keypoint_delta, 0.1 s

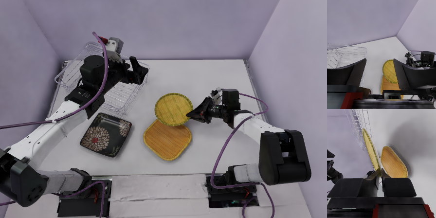R 135 733 417, -76 51 42, 47 86 -19, 6. L -96 521 503, 52 13 84, 84 -26 -48, 88. Camera 852, 2 85 52, 100 -2 0

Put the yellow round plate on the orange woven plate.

R492510470477498443471487449 L500500500
